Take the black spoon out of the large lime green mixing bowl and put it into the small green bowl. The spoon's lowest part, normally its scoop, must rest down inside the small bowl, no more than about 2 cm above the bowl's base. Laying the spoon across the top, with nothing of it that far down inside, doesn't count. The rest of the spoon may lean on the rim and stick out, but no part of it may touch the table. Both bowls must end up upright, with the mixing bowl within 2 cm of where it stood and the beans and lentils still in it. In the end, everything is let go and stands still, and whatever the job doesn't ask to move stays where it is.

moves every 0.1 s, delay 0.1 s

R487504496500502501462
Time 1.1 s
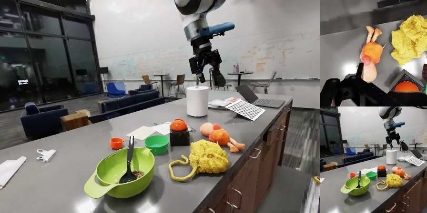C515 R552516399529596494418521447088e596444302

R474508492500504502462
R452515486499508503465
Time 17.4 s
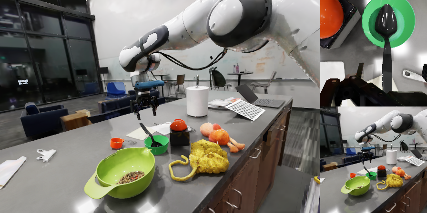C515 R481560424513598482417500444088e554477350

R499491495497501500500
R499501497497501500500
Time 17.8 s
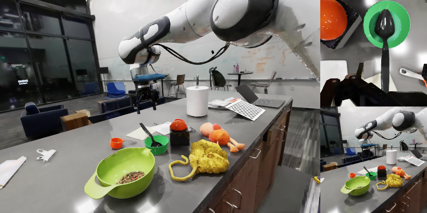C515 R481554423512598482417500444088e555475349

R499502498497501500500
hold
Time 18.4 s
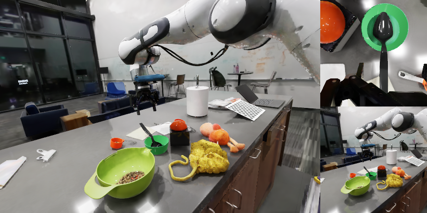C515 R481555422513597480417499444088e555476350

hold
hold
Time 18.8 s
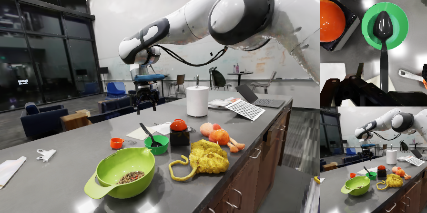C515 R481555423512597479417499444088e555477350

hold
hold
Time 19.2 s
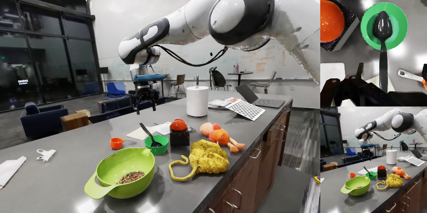C515 R481555422512597479417498444088e555477350

hold
hold
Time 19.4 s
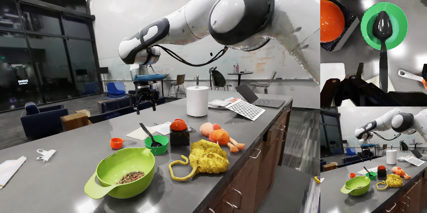C515 R481555423512597479417498444088e555477350

hold
hold
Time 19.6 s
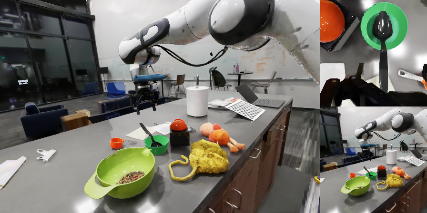C515 R481555423512597479417498444088e555477350

hold
hold
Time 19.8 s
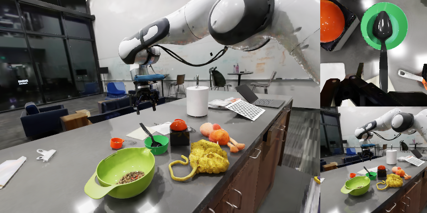C515 R481555423512597479417498444088e555477350

hold
hold
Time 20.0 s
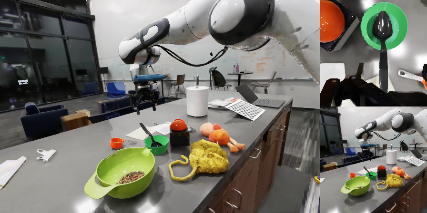C515 R481555423512597479417498444088e555477350

done
